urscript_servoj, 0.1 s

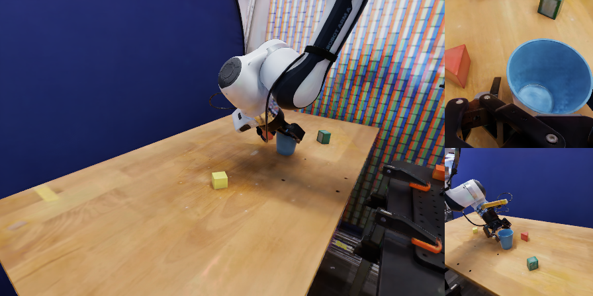R joints 11 35 -2 -118 -54 117 -31, 502 -93 54, -15 -77 -62, -99 16 3, 88. Camera 242 600 330, 54 -73 -41, -79 -61 3
servoj([0.1865, 0.6126, -0.0397, -2.0546, -0.9422, 2.0430, -0.5427])
rq_move(0)

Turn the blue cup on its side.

servoj([0.1758, 0.5984, -0.0449, -2.0818, -0.9495, 2.0928, -0.5145])
